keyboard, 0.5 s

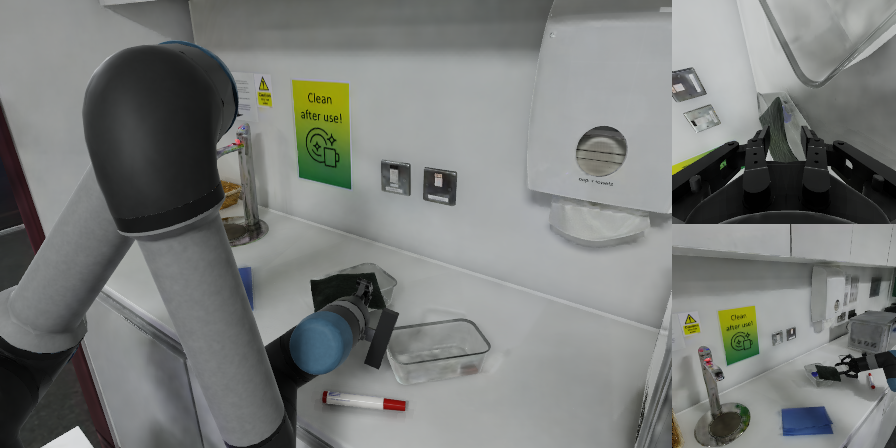R 32 504 723, 23 42 88, -35 88 -33, 36. Camera 573, -1 41 91, 100 3 0

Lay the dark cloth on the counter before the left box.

> d2 w6
